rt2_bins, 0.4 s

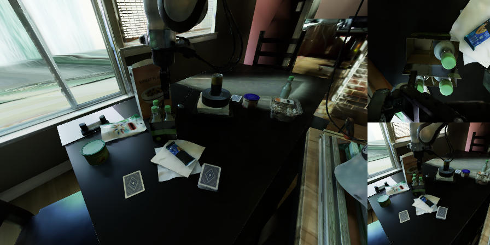R 627 57 221, 3 -1 -100, -66 75 -3, 89. Camera 249 431 463, 51 -63 -59, -80 -60 -4

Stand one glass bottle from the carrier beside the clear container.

0 128 129 128 128 128 127 0
